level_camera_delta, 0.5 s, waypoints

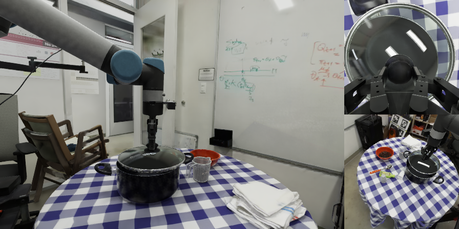R -70 183 607, -1 100 -1, 8 -1 -100, 43. Camera 369, 0 12 99, 100 -2 0

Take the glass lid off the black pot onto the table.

R624492345500500499460
